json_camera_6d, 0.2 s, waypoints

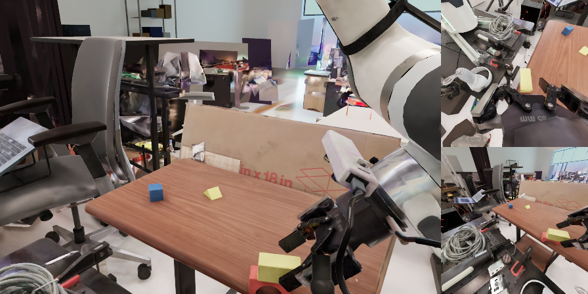R 91 168 455, -72 61 34, 17 -32 93, 76. Camera 369, 0 -94 -34
{"arm": {"position": [0.091, 0.168, 0.455], "rotation": [-0.675, -0.726, -0.130, 0.169, -0.324, 0.931], "gripper": 0.076}}

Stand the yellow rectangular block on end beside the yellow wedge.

{"arm": {"position": [0.089, 0.170, 0.457], "rotation": [-0.700, -0.703, -0.126, 0.170, -0.335, 0.927], "gripper": 0.035}}
